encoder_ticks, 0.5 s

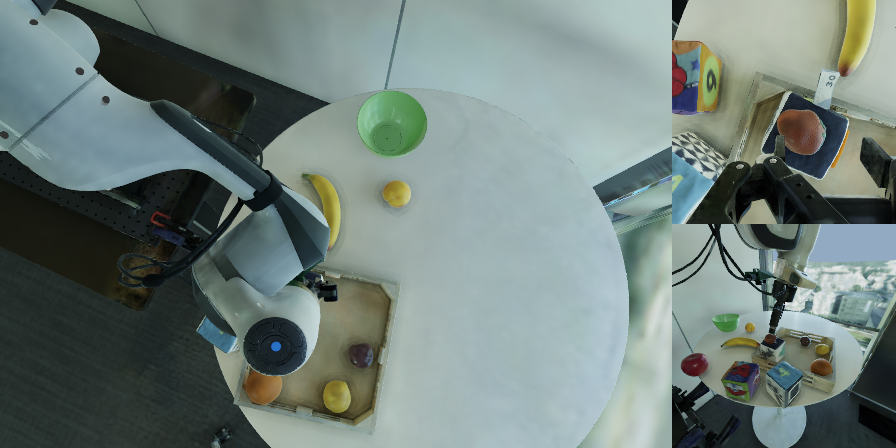R joints -9 13 -9 -116 15 118 34, 524 -124 144, -11 25 -96, 88 48 2, 66. Camera 610 -154 977, -8 19 -98, 92 40 0
1947,2198,1940,723,2224,3389,2435,66

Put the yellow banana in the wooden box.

2037,2118,1969,621,2153,3479,2572,65
